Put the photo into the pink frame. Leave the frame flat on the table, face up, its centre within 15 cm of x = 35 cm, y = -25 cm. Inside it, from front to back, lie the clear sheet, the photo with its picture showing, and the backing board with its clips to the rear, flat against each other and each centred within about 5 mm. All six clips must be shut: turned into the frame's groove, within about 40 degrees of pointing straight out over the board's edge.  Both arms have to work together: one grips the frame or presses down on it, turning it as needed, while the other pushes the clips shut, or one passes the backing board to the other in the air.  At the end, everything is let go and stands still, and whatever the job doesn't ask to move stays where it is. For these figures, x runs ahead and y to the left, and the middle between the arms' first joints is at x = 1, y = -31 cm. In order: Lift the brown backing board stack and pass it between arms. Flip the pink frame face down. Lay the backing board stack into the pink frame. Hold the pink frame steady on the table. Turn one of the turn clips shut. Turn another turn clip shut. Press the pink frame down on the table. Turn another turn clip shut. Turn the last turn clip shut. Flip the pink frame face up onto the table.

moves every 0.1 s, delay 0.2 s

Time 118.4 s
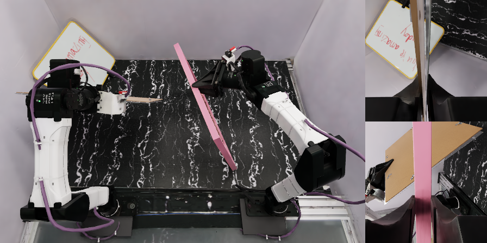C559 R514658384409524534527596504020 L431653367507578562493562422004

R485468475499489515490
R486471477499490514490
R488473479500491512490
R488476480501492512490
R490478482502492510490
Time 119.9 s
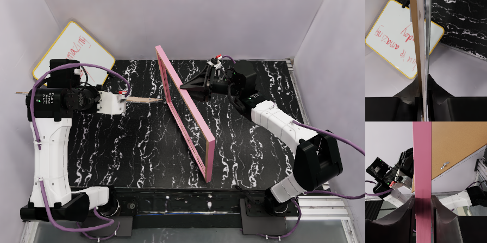C559 R504652377403503522502600495020 L431653367507578562493562422004

R498488490503496503490
R499490492503497502490
R500493496
R501494498
R501495499
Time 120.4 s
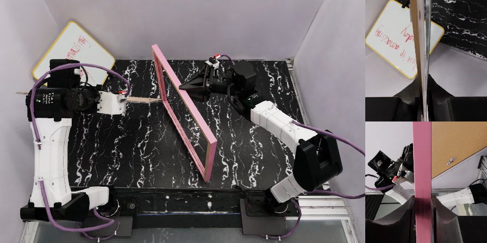C559 R503650375402500518500600497020 L431653367507578562493562422004

R501495499
R501495500
R501495500
R501495499
R501495500
R501495500
R500497500
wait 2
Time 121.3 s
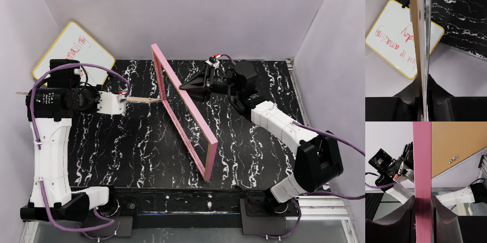C559 R504649374402499518499600498020 L431653367507578562493562422004

hold
R497508500500502500490
R494518499500503500490
R492528499500505500490
R491537500500506500490
R495532502499506500490
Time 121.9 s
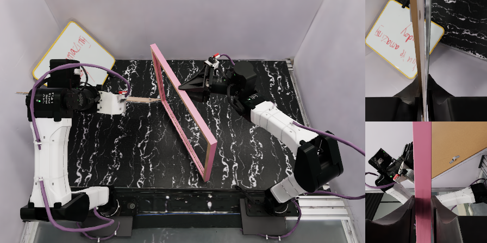C559 R502650373402499518499600499020 L431653367507578562493562422004

R498521504500505500490
R500512506502504501507
R500511505501504500500
R500512504
R500514504
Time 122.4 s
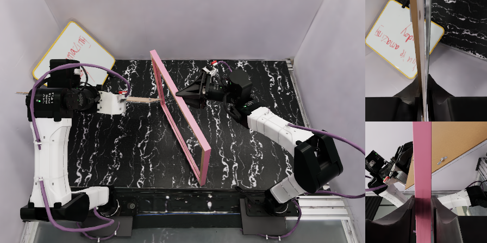C559 R501655373402499521499600499020 L431653367507578562493562422004

R500513503
R511509507499501501500
R522507511499500502500
R532506515498500503500
R539504518496499504500
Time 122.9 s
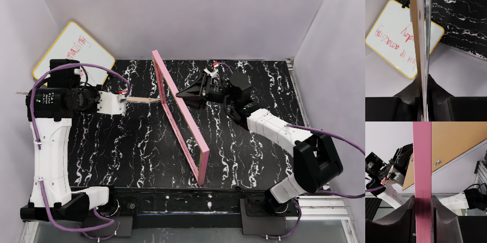C559 R501657373403498523498600500020 L431653367507578562493562422004

R528504511496498503500
R525505507496497503500
R521506505496495502500
R522507506496495502500
R517508506496496501500
